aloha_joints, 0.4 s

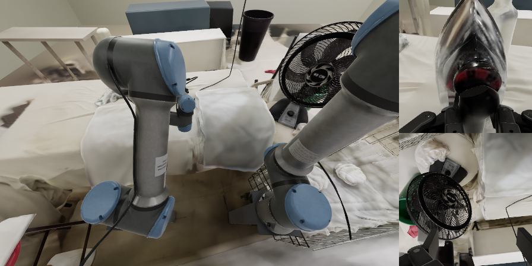R joints 1 -93 28 -23 -62 88, 261 -538 721, 47 3 -88, -3 100 2, 87. L joints -100 -132 -116 42 121 -16, 668 187 107, 84 37 -39, 40 -92 1, 31. Camera -49 3 660, 57 3 -82, 3 -100 -1
[-1.750, -2.310, -2.027, 0.727, 2.109, -0.276, 0.35, 0.017, -1.623, 0.481, -0.407, -1.080, 1.542, 1.00]

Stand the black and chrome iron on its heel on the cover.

[-1.770, -2.379, -2.016, 0.853, 2.145, -0.246, 0.52, 0.017, -1.623, 0.481, -0.407, -1.080, 1.542, 1.00]
